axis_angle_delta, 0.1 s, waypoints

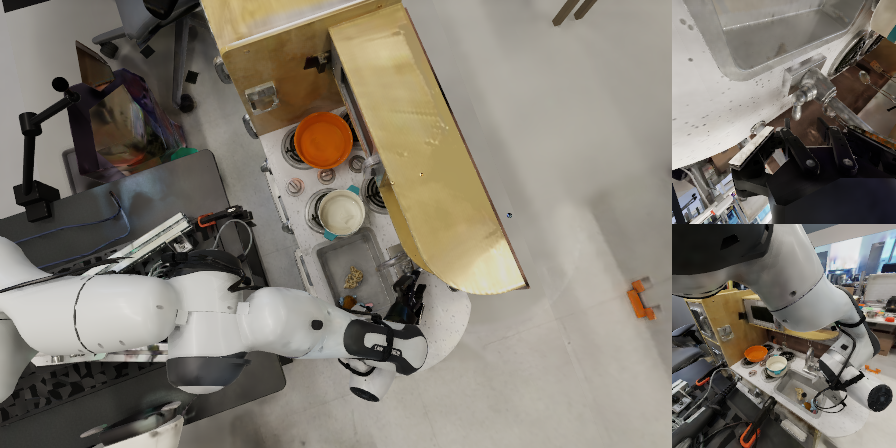R 729 -136 145, 64 57 -52, -17 76 63, 47. Camera 511 -135 1370, 5 16 -99, 96 -30 0

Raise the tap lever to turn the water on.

position: 1.0 0.4 -1.1; rotation: 0.70 0.70 0.16 0.8; gripper: 4.6
